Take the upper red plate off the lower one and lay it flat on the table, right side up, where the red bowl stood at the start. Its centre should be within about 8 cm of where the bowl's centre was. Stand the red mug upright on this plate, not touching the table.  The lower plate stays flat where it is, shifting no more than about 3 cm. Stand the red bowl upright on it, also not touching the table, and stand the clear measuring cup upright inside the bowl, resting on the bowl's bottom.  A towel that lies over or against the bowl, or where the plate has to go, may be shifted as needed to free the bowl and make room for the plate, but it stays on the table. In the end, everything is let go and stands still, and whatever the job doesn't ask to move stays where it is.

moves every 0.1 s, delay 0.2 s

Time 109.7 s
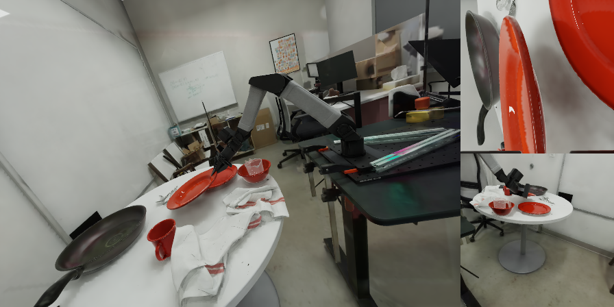C517 R450578413416548475547588509004

R475519490501505499497
R481522495501506499497
R484521498501506500497
R484516499501505500497
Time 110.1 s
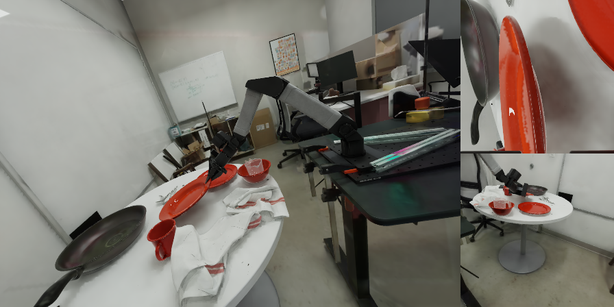C517 R445581406417549474548587510004

R486511500501505500497
R487509501501504501497
R487508502501504502497
R488509502501504502497
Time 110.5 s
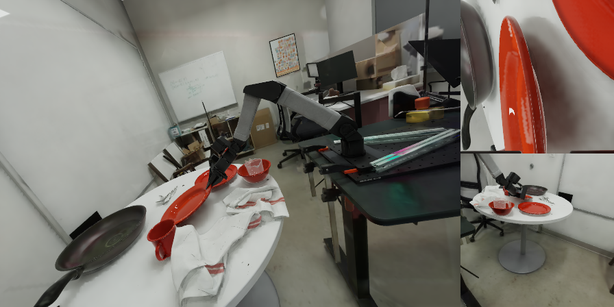C517 R444586404417550475550586509004

R489511501501504501497
R489512500501504500497
R490510500501504500497
R490509501501504500497
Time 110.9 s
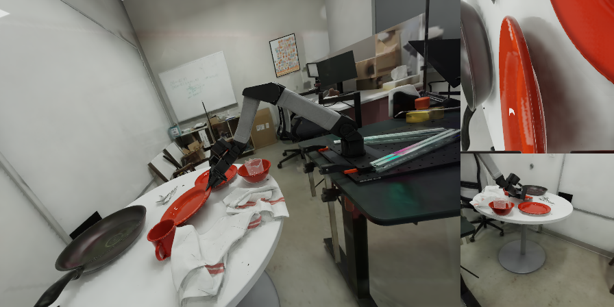C517 R443588403416549476549587509003

R491508503501504500497
R491508503501504500497
R492508503501504500497
R492508503501504500497
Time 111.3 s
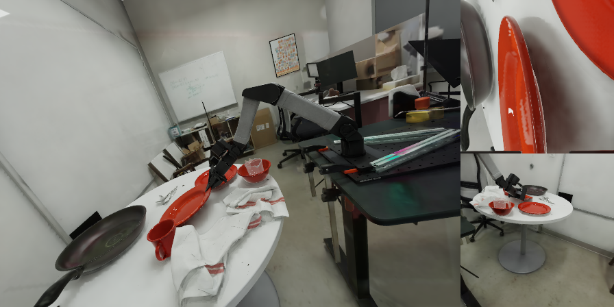C517 R443588403416549476548587509003

R493507503501504499497
R496505504501503499497
R498505504
R500504503
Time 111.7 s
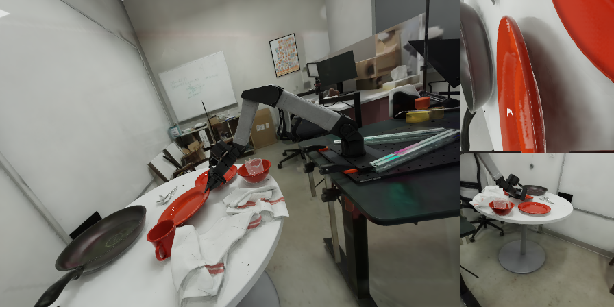C517 R441589403416549477548587509003

R501504503
R501503502
R501503502
R501503502
R501503501
R501503501
R501502501
R501502501
R501502501
R501502500
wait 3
R501501500500500500519
R501501500500500500519
R501500500500500500516
